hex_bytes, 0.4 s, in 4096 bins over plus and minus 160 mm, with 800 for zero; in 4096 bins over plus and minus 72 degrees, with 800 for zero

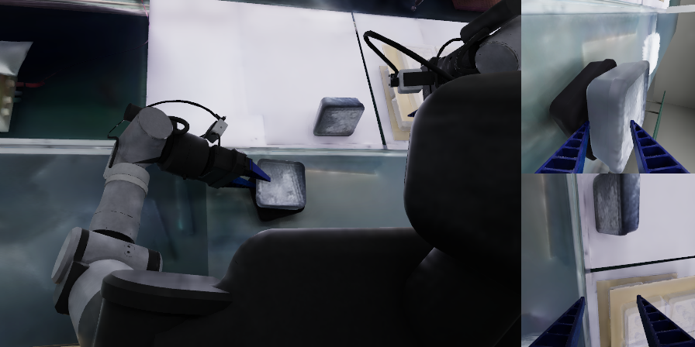R 461 664 520, -13 96 25, -8 -26 96, 56. L 149 800 361, 89 46 2, 46 -89 1, 45. Camera 867, 17 89 42, 98 -18 0

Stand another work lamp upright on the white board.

80380180180080080076B7F091676E8047FE802CE9
